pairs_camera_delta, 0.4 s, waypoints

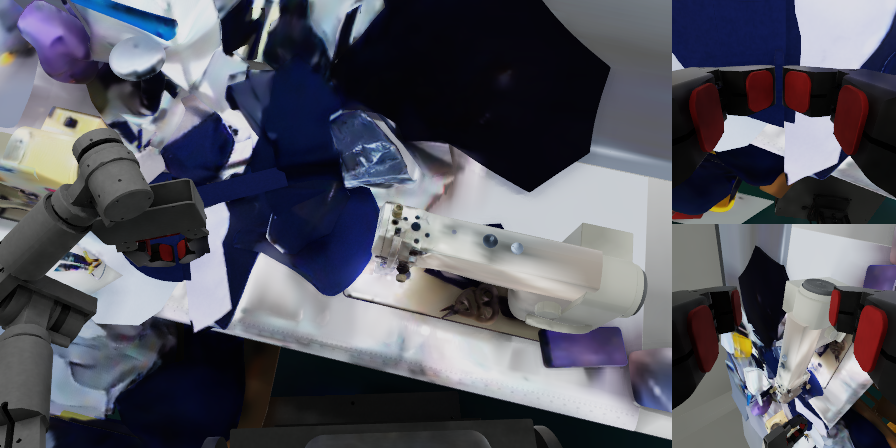R 540 153 769, -7 -51 86, -2 86 51, 106. L -321 66 1160, -1 37 93, 99 -15 7, 2. Camera 1126, 1 -37 -93

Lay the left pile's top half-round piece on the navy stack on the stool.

R: position x=+1 y=+0 z=-2 rotation rx=+0.0 ry=+0.0 rz=+0.1 | L: position x=-1 y=-11 z=-21 rotation rx=+0.0 ry=-0.1 rz=+0.1 grip=-2
